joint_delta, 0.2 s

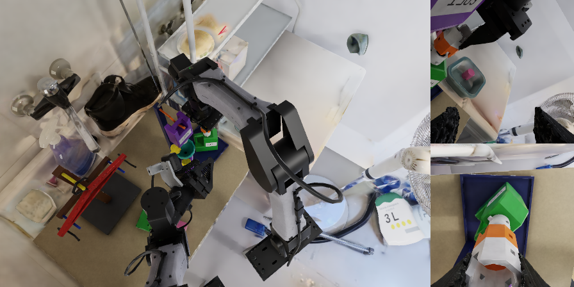R joints 0 115 92 -64 5 73, 391 -164 256, 4 -9 -100, -96 -27 -1, 32. L joints -21 85 19 50 42 -37, 279 -78 307, 43 -88 -21, -52 -43 74, 58. Camera 71 30 987, 32 -23 -92, -58 -81 0

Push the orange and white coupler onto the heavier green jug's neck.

R505500492511520504468 L500500500500500500501
